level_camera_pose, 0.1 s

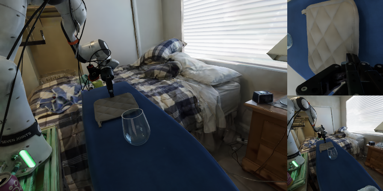R -210 318 836, 21 68 -70, -20 73 65, 6. Camera 341, -4 37 93, 99 11 0
R448579459521568430480573565006

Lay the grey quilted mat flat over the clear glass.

R448569457522565427481576562000
